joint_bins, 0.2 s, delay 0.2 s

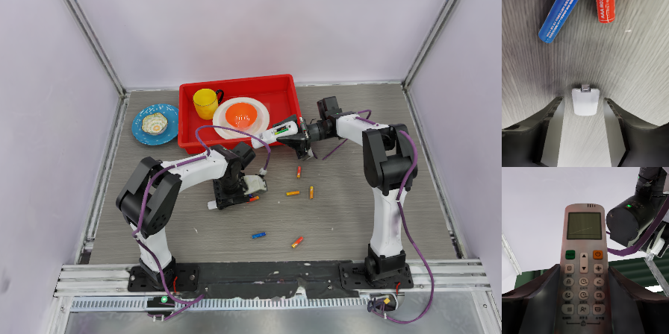R joints 12 124 84 -25 -83 116, 388 -42 175, -17 98 -10, -99 -17 1, 47. L joints -38 104 65 -50 0 40, 240 142 20, 1 -1 -100, -98 -19 -1, 43. Camera -176 18 947, 50 3 -86, -1 -100 -4

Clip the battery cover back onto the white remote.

128 128 128 128 128 128 104 128 128 128 128 128 128 128
